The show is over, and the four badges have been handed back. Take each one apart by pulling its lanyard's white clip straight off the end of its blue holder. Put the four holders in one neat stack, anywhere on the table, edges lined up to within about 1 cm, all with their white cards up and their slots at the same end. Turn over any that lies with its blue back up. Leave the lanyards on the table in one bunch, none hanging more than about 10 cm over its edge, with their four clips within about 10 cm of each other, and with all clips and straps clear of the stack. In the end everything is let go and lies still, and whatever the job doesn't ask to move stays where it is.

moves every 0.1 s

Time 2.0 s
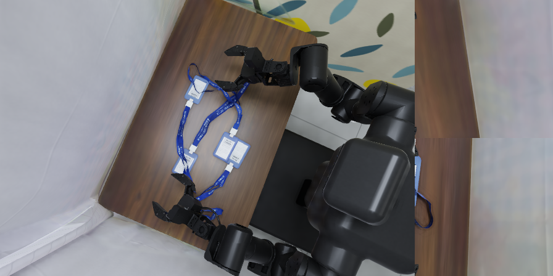C584 R505740338422556526532501595108e622736300 L455743231431556546556501583108e562741168

R505504489501492498494 L506501512498506499500
R509507479502484496494 L512501523495511499500
R513509478503482495488 L513500529494513499496
R513509478503482495490 L514500530494514498500
R514509477503482495487e526476540 L513500529494513498494
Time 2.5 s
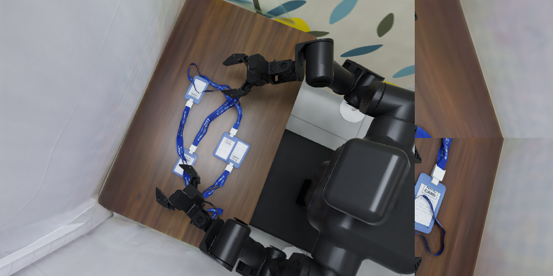C584 R509744326421561505503497600096e633729313 L461744242442563553571507570105e550738164

R513509476503481495491e523472541 L513500529495513499495
R514512478504482494488 L514500530495514499495
R514512477503482494492 L513501528494513498500
R514511475503481494488 L513501527493513498500e447472482
R513511477503482494491 L510500525492512498500e444467487
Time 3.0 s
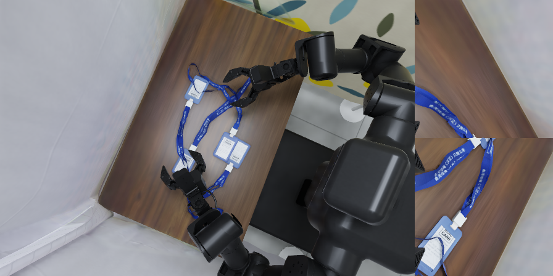C584 R516748313429568481469494595080e640716330 L469745257458569559586509550099e533731161

R513511477503482494488 L510498526492513498495e446467496
R513510477503481495491e498470528 L510498528492514499495e453469506
R513510477503481495488e495471526 L508499528493513500494
R513511478503482494491 L512501528494513499500
R512510477503482495488 L513501528494513499500
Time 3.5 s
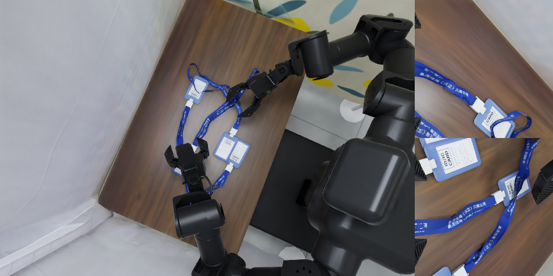C584 R522753300446575463438494578064e638703343 L476746271475577558596511527093e513718165

R511509477503482496491 L512500527494513499500
R511509479502483495488 L511500526495512499495e472468514
R509507483502486496491 L508500522495510500495e476469512
R506505487502489498495 L503501514495508500500
R504503492501493499500 L503500509498505500500
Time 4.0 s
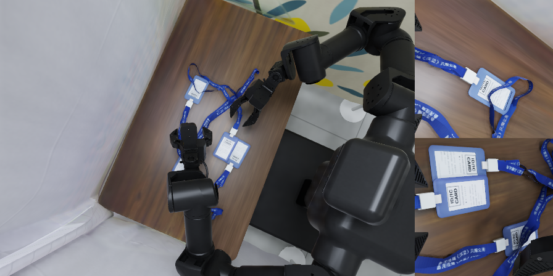C584 R527757290462580453420497560051e631698347 L481746282487582555599510508089e502705172

R503503494501495498493 L502500508499503501500
R504503494501494498493 L504500509498504500500
R503502493500494499494 L504499509498504499500e489481505
R502502494500495499500 L502500508499503500500e489480503
R502503495501496499500 L498501505498503501500
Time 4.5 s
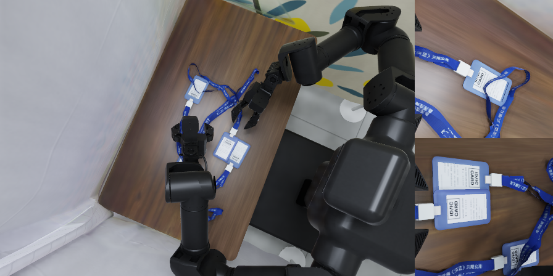C584 R528758287468581451415498552044e628698348 L483746286491584554600510501088e498699175

R502502494501496499500 L502501506498503500500
R503502493500496498500 L502499507499503500500
R502501495500497499500 L502499505
L500500502e496490501
Le496492500
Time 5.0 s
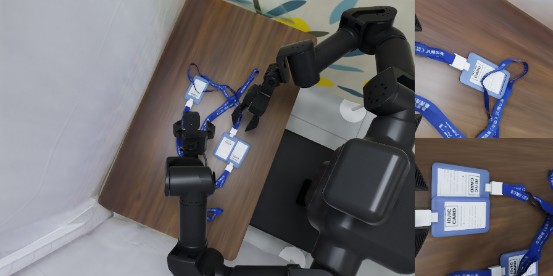C584 R529759285472582450412499548044e626699348 L485746288494584553600509497088e497695177

L497500499
hold
hold
hold
hold
R494514496
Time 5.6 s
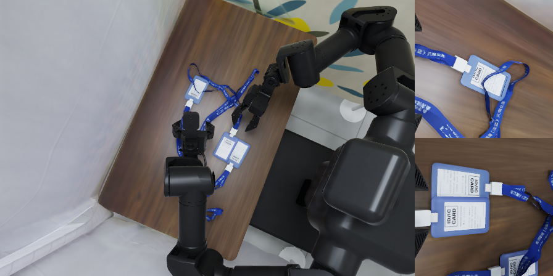C584 R529759285472582450412499548044e626699348 L484746288493584553599510498088e496694176

R489527491500499500500
R492524490
R493521492 Le496491499
R491524493 Le496489499
R495521494 L497500499
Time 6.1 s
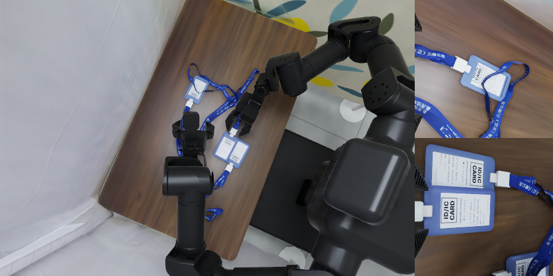C584 R524772281473582450412499547044e622706344 L484746288493584553599510498088e496692176

R499515497
R500507500500499500460
R501503500500499499460
R500501500500500500468
R499501500500501500476
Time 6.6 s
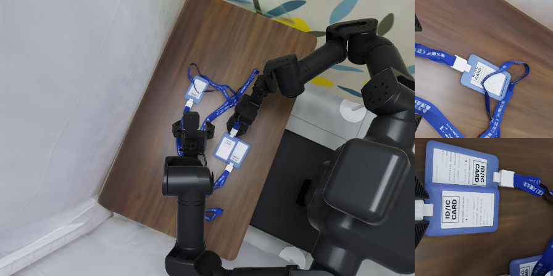C584 R524774281473582449411499546025e621707343 L484746288493584553599510498088e495692176

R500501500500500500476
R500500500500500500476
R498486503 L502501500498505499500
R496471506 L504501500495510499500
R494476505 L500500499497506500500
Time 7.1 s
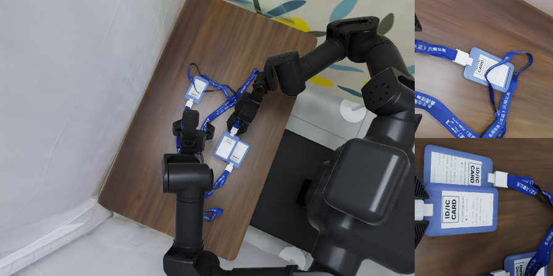C584 R523768282473582449411500546020e620706344 L485746288498586551599508490088e494688177

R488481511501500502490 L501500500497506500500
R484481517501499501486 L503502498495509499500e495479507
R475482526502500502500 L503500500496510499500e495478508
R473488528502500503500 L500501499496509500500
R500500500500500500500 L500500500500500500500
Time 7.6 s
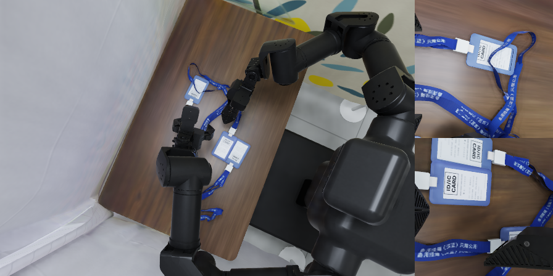C584 R515762291472582451411497546000e616703346 L487747288506589545597506476088e492680180

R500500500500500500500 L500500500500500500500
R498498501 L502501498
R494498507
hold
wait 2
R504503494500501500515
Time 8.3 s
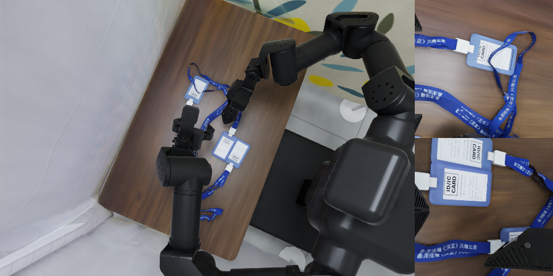C584 R515762291472582451411497545001e616703346 L487747288507589545597505475088e492680180

R510508488499501500515
R515510483499500499528
R515510484499501499521
R513511485499501499526
R511512487499500499517
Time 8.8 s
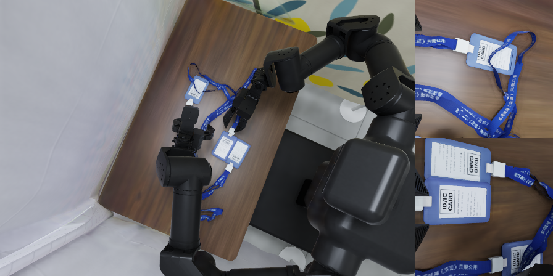C584 R521767284472582450412498547036e620705345 L487747288507589545597505475088e492680180

R507509491499500499510
R504508494
R501509497
R501510498
R501509499
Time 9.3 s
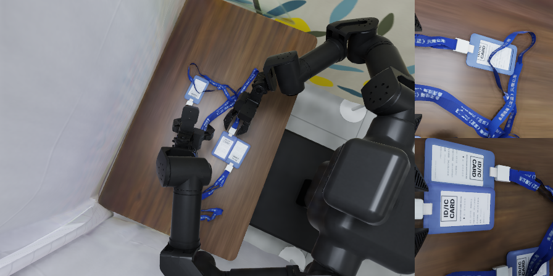C584 R522771282472582450412499547042e621707343 L487747288507589545597505475088e492680180

R500506499
R500506499
R500507498
R501507499
R501504499500500500460
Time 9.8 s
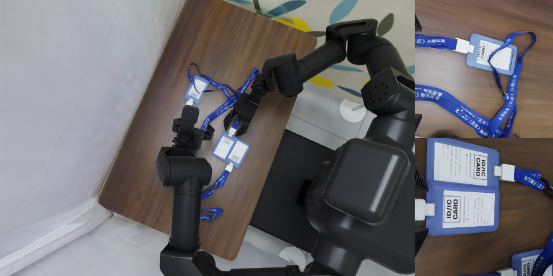C584 R523774282472582450412499547037e621708343 L487747288507589545597505475088e492680180

R500502499500500500460
R500501499500500500469
R500500499500500500477
R500500499500500500476
R500500499500500500477
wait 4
R498488502 L501501500499503500500
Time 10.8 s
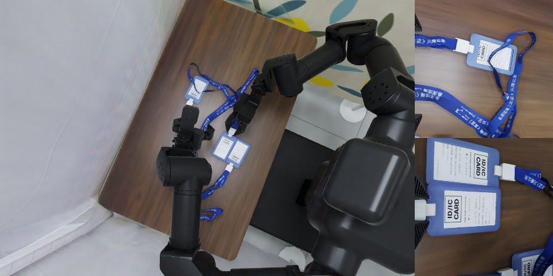C584 R523774282473582450412500547025e620707343 L487747288507589545597505474088e492680180

R496475504 L502501500497506499500
R488470511 L502501499497506499500
R483474518501499502490 L501501499497506500500
R477481524 L501501499497506500500
R474485528500499501490 L501500500497506500500
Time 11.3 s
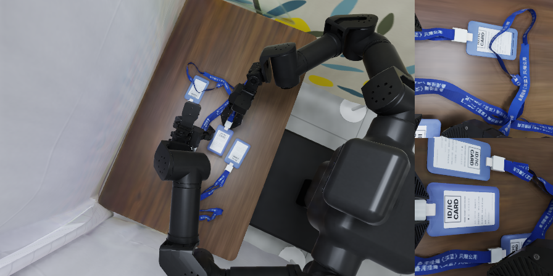C584 R517763289474582449411500546025e616704345 L489747288513591539593502463088e492676184

R479490522 L499501500498504500500
R478493522 L500501500498503500500
R477494523500499500490 L501501499498503500500
R476494525 L501500500498504500500
R484496516
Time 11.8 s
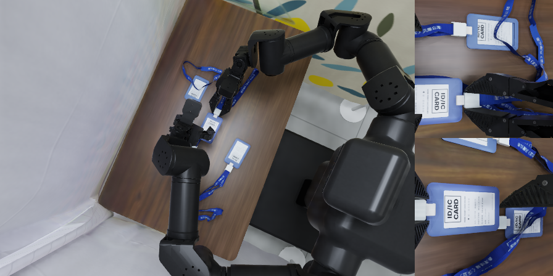C584 R506760300474582449411499545025e609703346 L489747288516593534590501457088e492673186

R487496512500499501490
R488496512
R487496514
R490497511
R492498508
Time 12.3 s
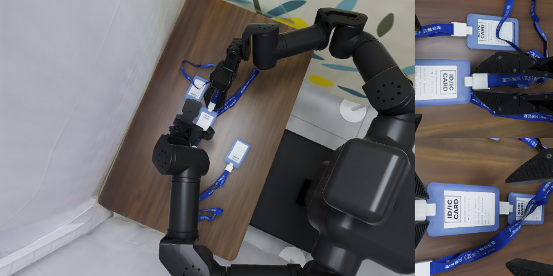C584 R501759306474582449410499544025e605702346 L489747288516593534590500456088e492673187

R493498506
R494498506
R494497506500499501490
R494497506
R494498506
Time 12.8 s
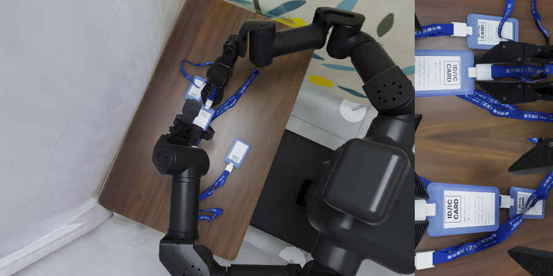C584 R499759308474582449410499543025e604702346 L489747288516593534590500456088e492673187

R497499503
R499499501
hold
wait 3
L501515503500499499500
L502529507
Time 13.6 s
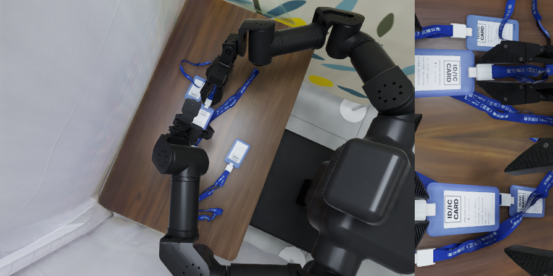C584 R498759309474582449410498543025e603702346 L489751289516592535590500457088e492675187

L504528505
L504522505
L502521507501499499500
L503515504500499499460
L501507500499500499460
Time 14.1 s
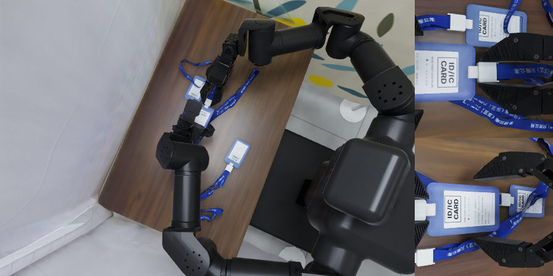C584 R498759309474582449410498543025e603702346 L490761291517592535591499458073e493681190

L500500501500500500460
L500500500500500500460
L500500500500500500460
L500500500500500500460
R502500505 L499500498
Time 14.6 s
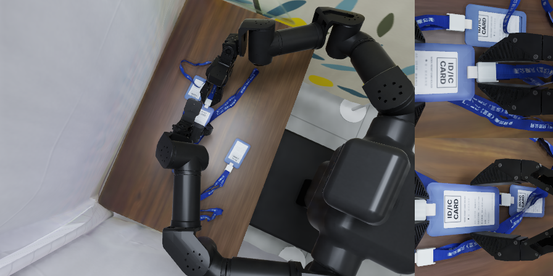C584 R498759309474582449410498543025e603702346 L490761291517592535591499458066e493681191

R504500509 L499500496
R505500513 L498500495
R505501513 L498501494
R507504498 L494501498500492500490
R510507484 L489502502500484500490
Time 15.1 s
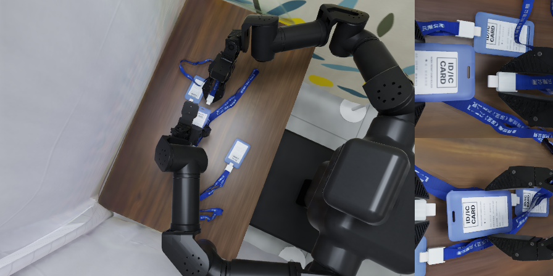C584 R500759312473582449410498543025e606701347 L488761289515592535593500463066e493681189

R511508475 L489502504500481500490
R511509476 L490502505500481499490e506521503
R512509476 L490502505501481499490e507523504
R512509475 L490503505501481499490
R512509475 L490503504500481499490
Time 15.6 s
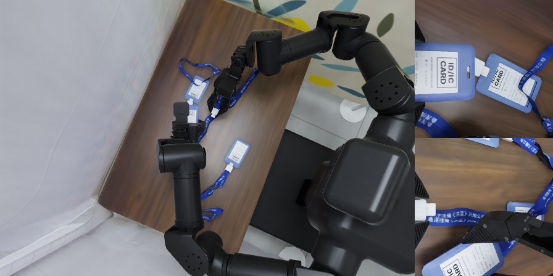C584 R505762300473582449410498543025e609703345 L480762291500593538600501497066e496690191

R511508474 L490502505501481499490
R511508474 L490503504501481498490
R511508474 L489503504501481498490
R507506484 L490503504501481498490e510514511
R504503493 L491504504501480498490e509511510
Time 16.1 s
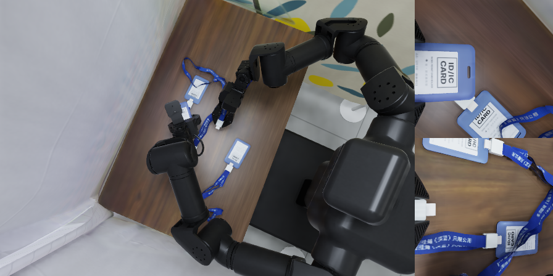C584 R509765289474582448410498543025e610706343 L473763293486592536593501536066e503701197

L485504502500480499490
L489504504500481498490
L489504504501481499490
L490504504501481499490
L490505503500480498490e505505504
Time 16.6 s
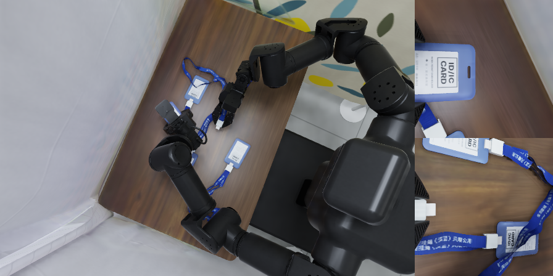C584 R510766289474582448410498543025e610707343 L466765295474592528575500567066e509708203

L491504505501480498490e502501502
L485506500499481501490
L489505503500482500490
L496504503500490499490
L495503502500490499490
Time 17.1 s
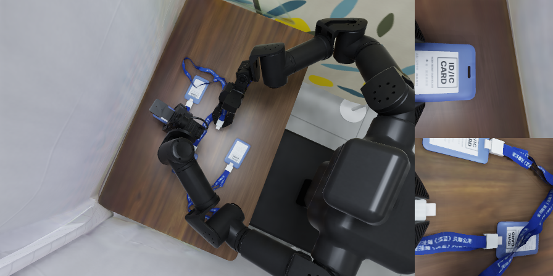C584 R510766289474582448410498543025e610707343 L460766296467592520552501585066e511709206

L491502501500487500490e499497502
L495503502500489499490e497495501
L495502499499494501490
L495501501500494501490
L495501502500491500490
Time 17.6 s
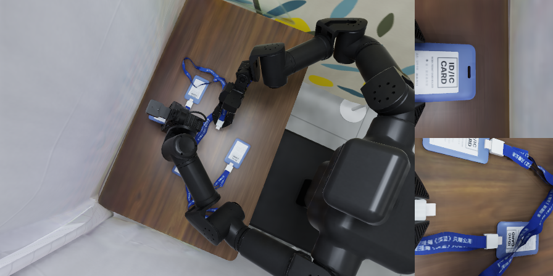C584 R510766289474582448410498543025e610707343 L457767296464592514537500593066e511708207

L495502502500490499490e498494505
L494502501500491500490e496492503
L494501498499495501490
hold
hold
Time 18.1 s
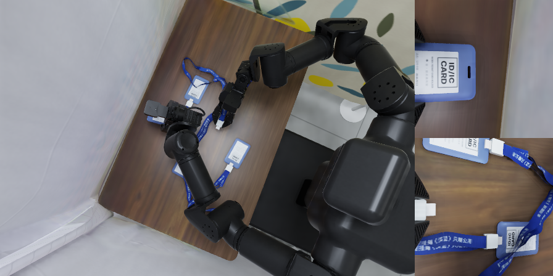C584 R510766289474582448410498543025e610707343 L455768296464593510527500596066e511706209

hold
hold
R500510500 L500510501500501500490
R500520500 L501520500499501499490
R501520500 L501520498
R500515499 L500515499
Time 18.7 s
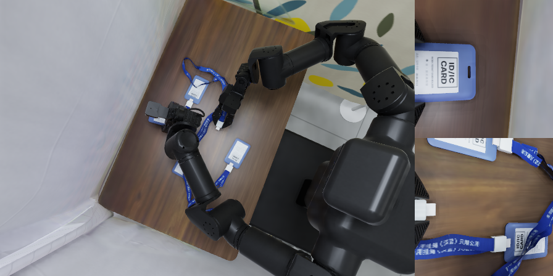C584 R510772289474582449410498543025e611708342 L455774296465593510528501596066e511706210

R499507500500500499514 L500507500500500500516e495495498
R500503500500500499513 L500502500500501500516e494494497
R499499500500500500511 L497498499499501501514
R499498500500501500505 L500498500500500500507
R499491500 L500484499500503500500
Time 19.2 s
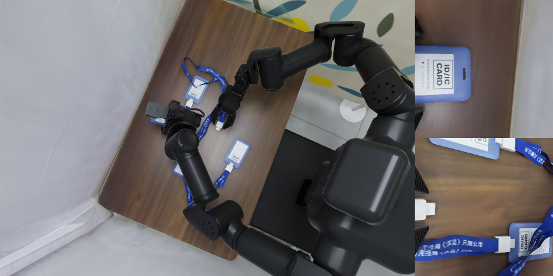C584 R510773289475582449410499544037e610708342 L456774296465593510529501596081e510704209

R499484499 L500470498500505500500
R499486500 L497472499501503501500e487488489
R498486501 L498483497501509501500e485486485
R498484500 L496490491500516502500
R494483497 L496491488500518501500
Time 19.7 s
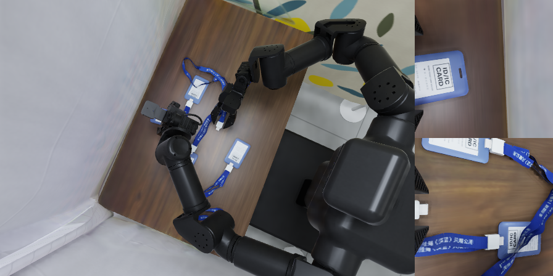C584 R510766289474582449410499544037e610707343 L455765294467593516543500590082e504700203

R492486495499500501500 L497493489500519500500
R489488491 L497494489500520500500
R488490490498500501500 L495494487499519501500
R485493488497500501500 L494494486499519501500
R484497488497501501500 L496494487500519501500
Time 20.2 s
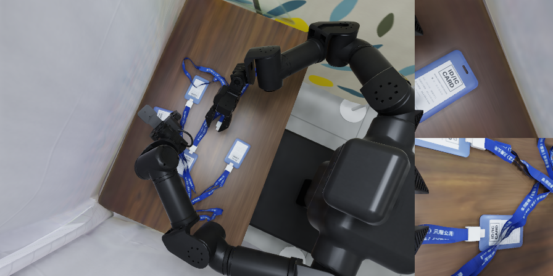C584 R504761284473580447410499544037e604708341 L454761289476593528575499567082e497690196

R483498486 L495493487500518501500
R483498486498501501500 L497494488500519500500
R482497486 L497494488499520501500
R483498487498501501500 L497494486499519501500
R482497486497501502505 L498494487499519501500
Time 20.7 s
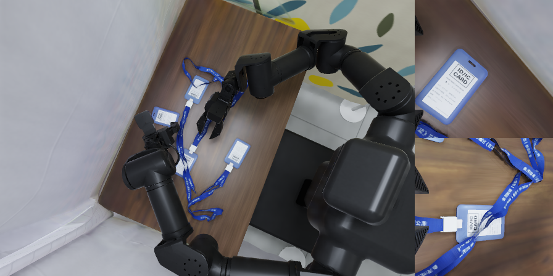C584 R495760277470578445411499546038e597711336 L453758283487593535593499536082e493681190

R483498486497501501505 L496495487499519501500
R489498491 L499498492500511501500
R490498493 L498498492500509501500
R489499493499500501500 L500498492500513500500
R489498491 L498497491499512501500
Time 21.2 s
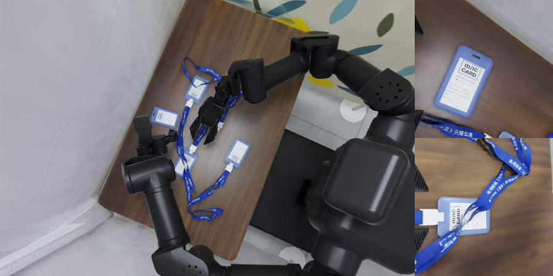C584 R489760272469576443411499546041e592713333 L452757279495592538599500513082e492675186

R493499495 L499499494499506500500
R494499496 L499499496500505500500
R494500497499501500500 L499499496500506500500
R493499496 L498499494499507500500
R493499495 L499499495500507500500
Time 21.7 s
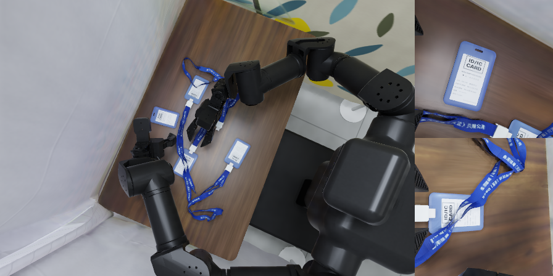C584 R487759270469575442411499546041e589713331 L452756277500592538600500501082e491673185

R493498495499500501500 L498499495500506501500
R494499496 L499499495500505500500
R497500498 L500499498500503500500
R498499499 L499500498
hold
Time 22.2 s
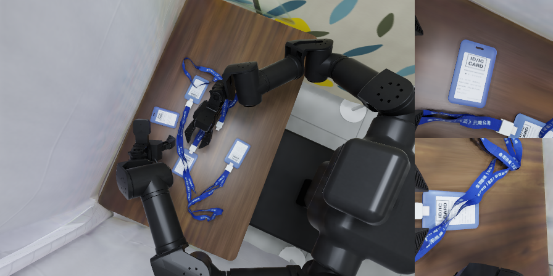C584 R485759268468575441411499546041e588714330 L451755276502592538600500495082e491672184

hold
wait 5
R497514495
R494528491
R498525492
R499521494
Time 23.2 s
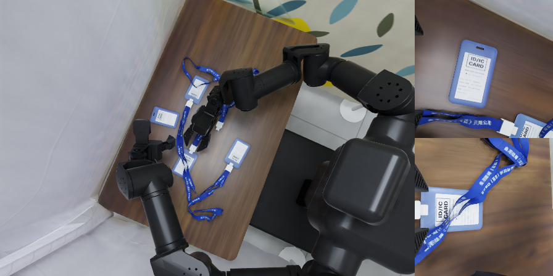C584 R483767266468574441411498546041e587716327 L451755276502592538600500495082e491672184

R497521494
R500521495
R501515498
R500507500500501500460
R501503500500501500460
